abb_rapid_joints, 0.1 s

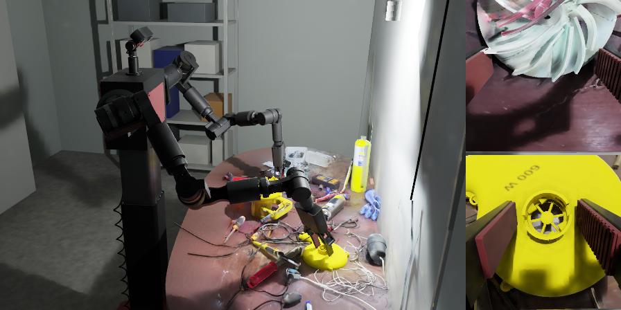R joints -65 59 99 -69 56 77 -35, 685 -336 39, 32 32 -89, 67 -74 -2, 52. L joints 38 95 -76 -66 -19 102 -34, 530 234 10, 9 -1 -100, -18 -98 0, 84. Camera 516 -1773 904, -10 93 -34, 99 11 0
T_ROB_R: MoveAbsJ [-64.8,58.5,99.5,-68.7,56.4,77.4,-35.0], vmax, fine, tool0;
T_ROB_R: g_MoveTo 52.3;
T_ROB_L: MoveAbsJ [38.0,94.9,-75.7,-65.9,-18.9,101.7,-33.9], vmax, fine, tool0;
T_ROB_L: g_MoveTo 84.2;

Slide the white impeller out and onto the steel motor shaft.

T_ROB_R: g_MoveTo 46.4;
T_ROB_L: MoveAbsJ [37.2,94.8,-75.8,-64.5,-19.5,101.5,-33.6], vmax, fine, tool0;
T_ROB_L: g_MoveTo 78.9;
